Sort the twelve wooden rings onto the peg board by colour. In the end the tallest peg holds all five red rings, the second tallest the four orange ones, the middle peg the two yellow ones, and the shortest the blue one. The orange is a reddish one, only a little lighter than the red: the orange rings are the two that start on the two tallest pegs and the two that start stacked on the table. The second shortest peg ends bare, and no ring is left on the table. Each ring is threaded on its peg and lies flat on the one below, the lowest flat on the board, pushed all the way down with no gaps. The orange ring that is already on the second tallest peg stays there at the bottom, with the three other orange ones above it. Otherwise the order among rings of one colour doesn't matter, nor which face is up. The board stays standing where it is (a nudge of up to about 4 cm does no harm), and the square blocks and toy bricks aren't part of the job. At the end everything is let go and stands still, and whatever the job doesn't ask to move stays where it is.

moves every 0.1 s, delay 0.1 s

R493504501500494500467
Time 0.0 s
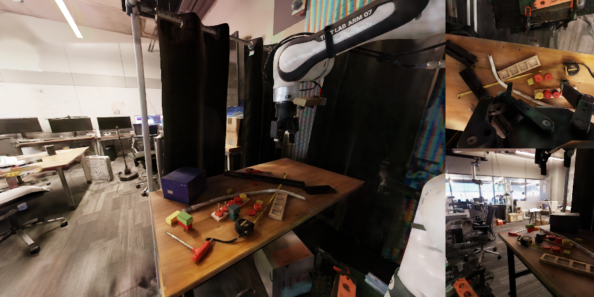C514 R561540393506600499419505442083e622469293

R486509502499489501467
R477515504499481501471
R470519507499476502480
R466522507498474502489
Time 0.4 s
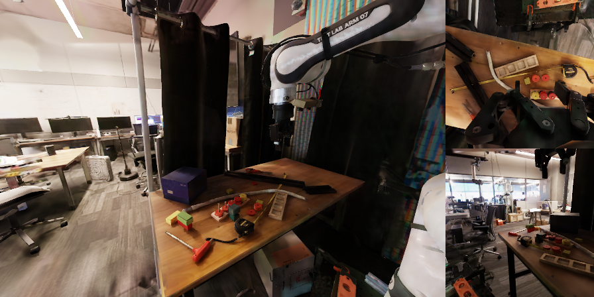C514 R557543394507600499428504431051e621469295

R465523508498473502500
R465522508498473503500
R464521508498472503500
R464520508498472503500
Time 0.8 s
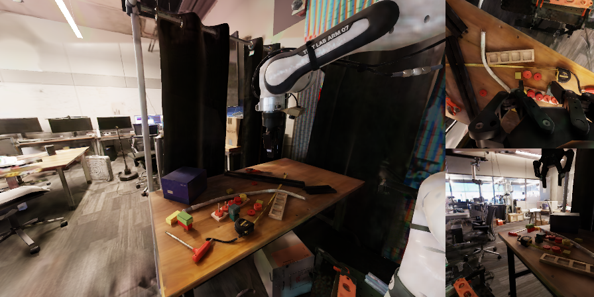C514 R547550395507600500449503414049e617468301

R464519509498472503500
R463518509498472503500
R463518510498472503500
R463518510498472503500
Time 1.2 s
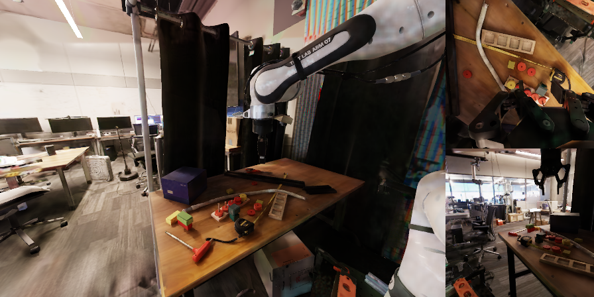C514 R538556396506600500475502403049e612467306

R462518511498473503500
R462519511498473503500
R462519511498472502500
R462519511498472502500
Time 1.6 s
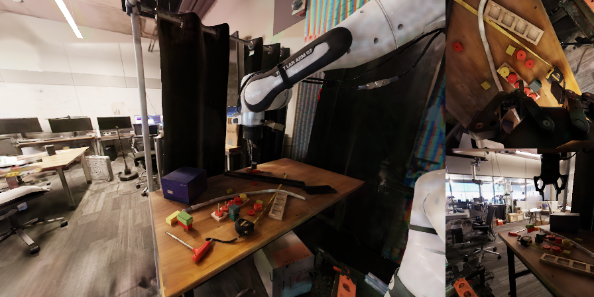C514 R528562398504600500503500400049e606467312

R462519511498472502500
R461519511498472503500
R461519511499472503500
R461519511499473503500
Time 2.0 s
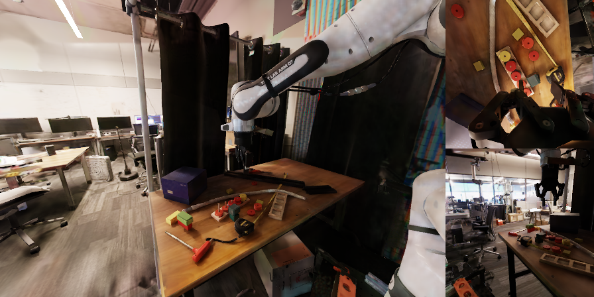C514 R518569400504600500531499405049e599469317

R461519511499473503500
R462519510499473503500
R462518510499474502500
R466516508499477502500
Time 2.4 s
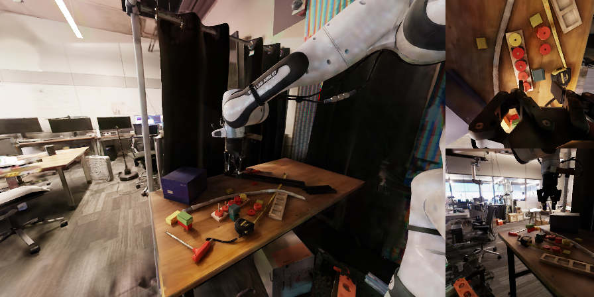C514 R509574402503600500555499416049e592471322

R469513507499480503500
R477508506499487503500
R485503505499492502500
R490500503500496502500
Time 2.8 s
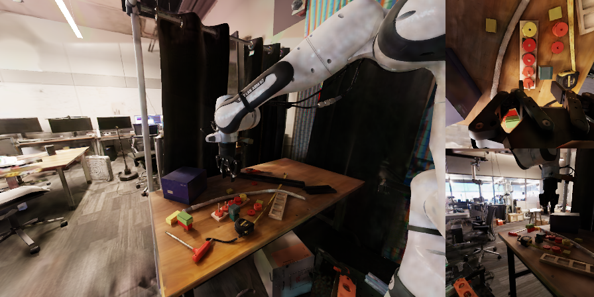C514 R503578403502600500567499425049e587472325

R492498502500498502500
R493498501
R494499501
R494500500
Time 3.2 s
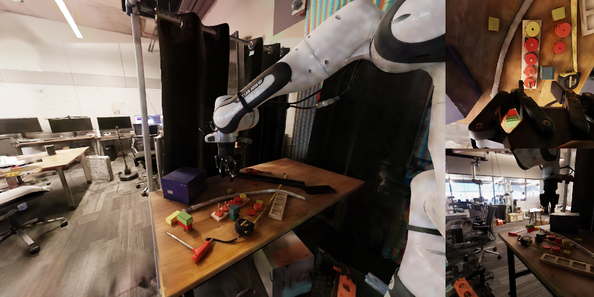C514 R502578403502600500568499426049e586473326

R496501500
R498501500
hold
hold
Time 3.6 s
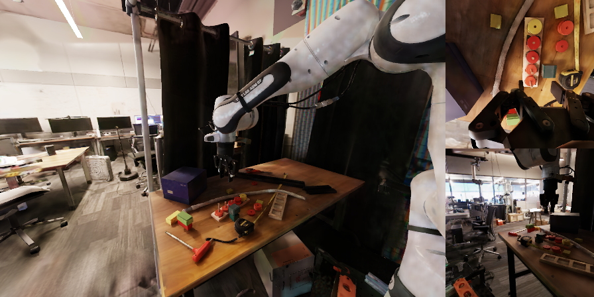C514 R501578403501600500568500427049e586473326

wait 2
R498506498500500500504
R496512495
R492523490
R489533485
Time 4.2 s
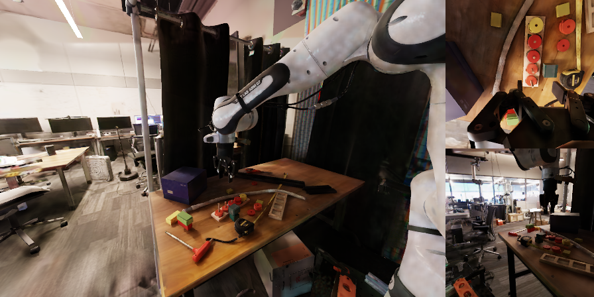C514 R500580403500600500569500427053e584474327

R486544479
R485550474
R486552474
R488550476500503500500
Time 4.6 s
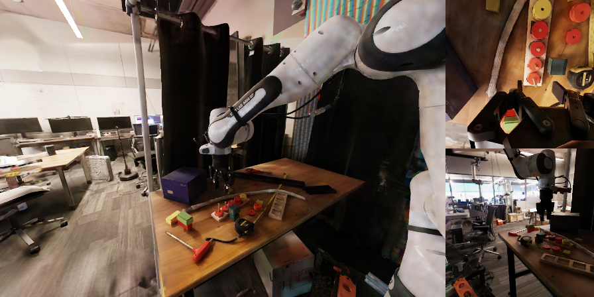C514 R495593397500600500570500429053e579476329

R493544483500503500500
R497539489500504500500
R501531493500504499500
R503525495501503499500
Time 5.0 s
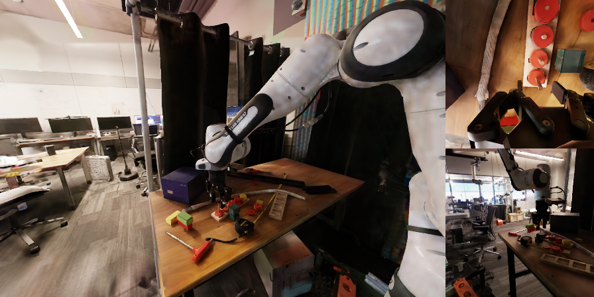C514 R492606394500600499570499428053e574479332

R503520495501503500500
R503516495501503500500
R503511494
R503507494
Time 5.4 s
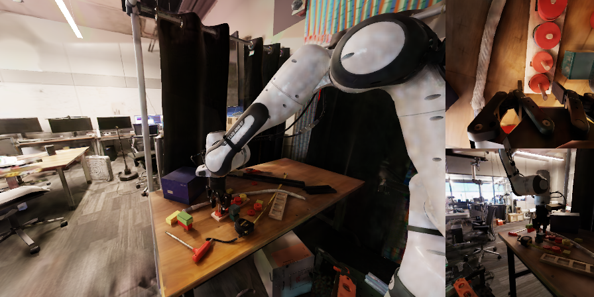C514 R492612394500600500570500428053e572481333

R503504494
R503502494
R503502494
R504502494
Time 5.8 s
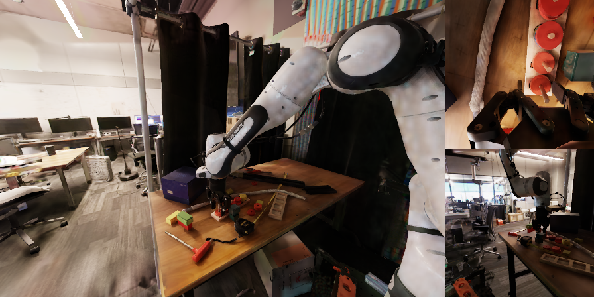C514 R492612394500600500570500428053e571482334

R504502494
R504501494
R503499496
R502498497
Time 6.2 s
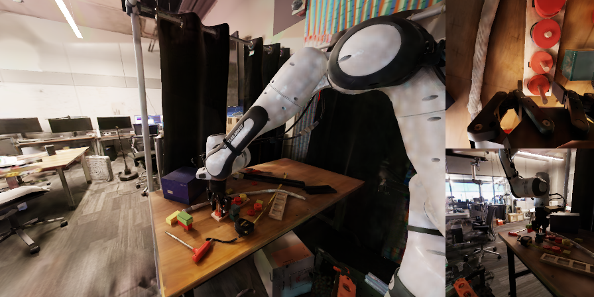C514 R492614393500600499568500426053e571482333

R502497499
R502496500
R502496500
R502497501
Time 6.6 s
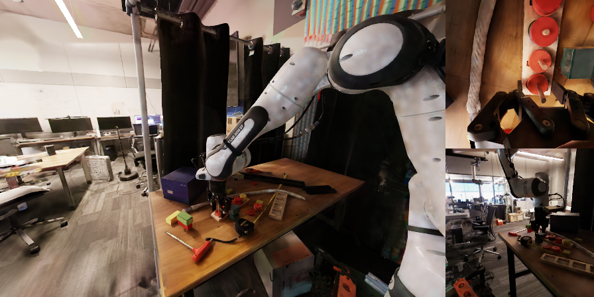C514 R492613393500600500567500426053e571481333

R502499501
R502500501
R502501501
R501501501
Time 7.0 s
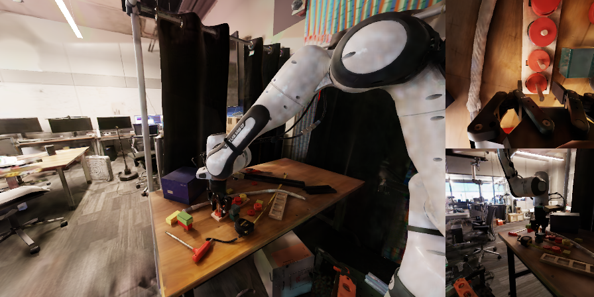C514 R492613392500600500568500426053e572481333

hold
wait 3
R501500502500500499460
R501500502500500500460
R500500502500500500460
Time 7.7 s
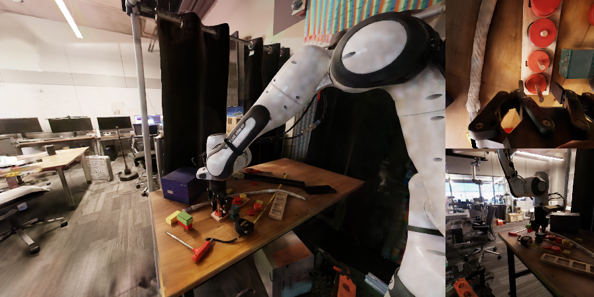C514 R493613393500600500568500426040e572481333

R500500501500500500460
R500500501500500500464
R500500501500500500464
R500500501500500500464
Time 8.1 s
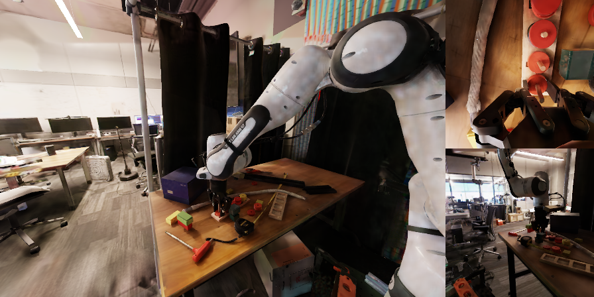C514 R493613393500600500568500426036e572481333

hold
R498500502
R497499504
R495499507
R493498509
R492499510
R492500510
R494502507
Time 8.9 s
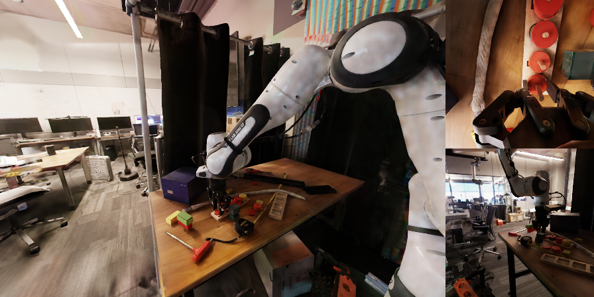C514 R492611395499600501567502426036e572481333

R495503505
R497504504
R497503503
R497503503
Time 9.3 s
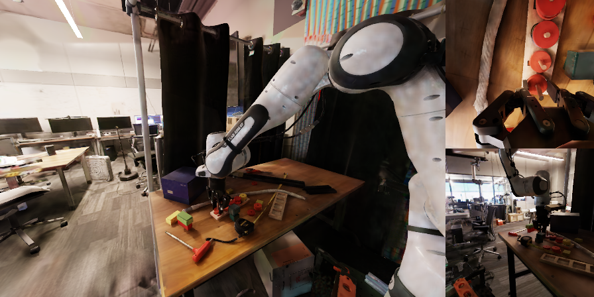C514 R491611395499600501567502426036e571481333

R497503503
R498503503
R498503502
R499502501
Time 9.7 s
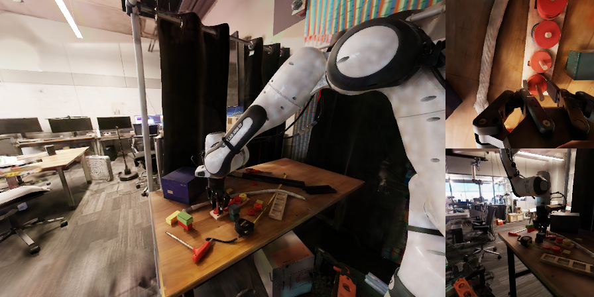C514 R491612396500600501567500426036e571482334

hold
hold
hold
R500499499
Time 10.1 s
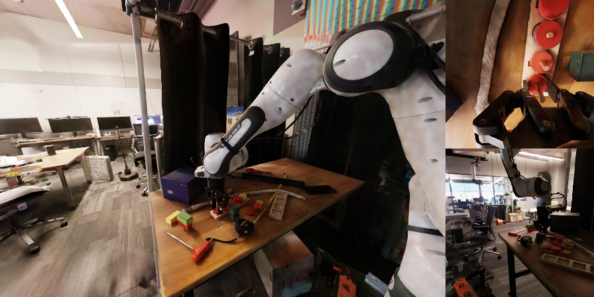C514 R490612396500600500567500426036e570483334

R500499498
R500499498
R500499499
hold
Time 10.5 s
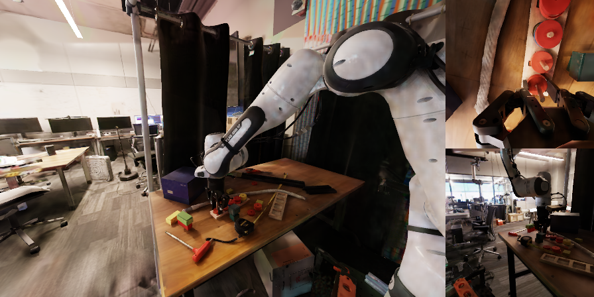C514 R490612396500600500568500426036e570483334

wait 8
R502494498
R504490497
R504483497
R504478497
R504473497
